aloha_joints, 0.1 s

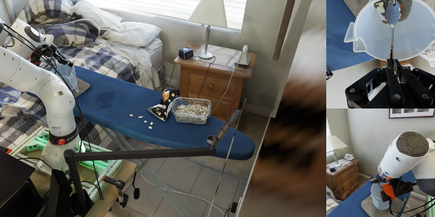R joints -29 -39 79 -145 -3 138 89, 387 259 136, 49 -41 -77, 63 77 -1, 11. Camera -690 -792 914, 72 32 -61, 41 -91 0
[-0.512, -0.686, 1.379, -2.535, -0.054, 2.408, 1.558, 0.13]

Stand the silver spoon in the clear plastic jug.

[-0.508, -0.686, 1.374, -2.540, -0.051, 2.414, 1.558, 0.00]
